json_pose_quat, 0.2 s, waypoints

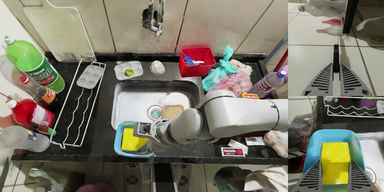R 357 117 81, 6 44 -90, 100 -10 2, 85. L 56 634 63, 69 72 -4, 0 -6 -100, 20. Camera 242 97 735, 44 1 -90, 1 -100 -1
{"right": {"position": [0.357, 0.117, 0.081], "rotation": [0.147, -0.720, -0.656, -0.173], "gripper": 0.085}, "left": {"position": [0.056, 0.634, 0.063], "rotation": [0.638, -0.675, 0.256, -0.269], "gripper": 0.020}}

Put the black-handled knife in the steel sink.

{"right": {"rotation": [0.147, -0.719, -0.656, -0.174], "gripper": 0.081}, "left": {"position": [0.055, 0.634, 0.063], "gripper": 0.008}}
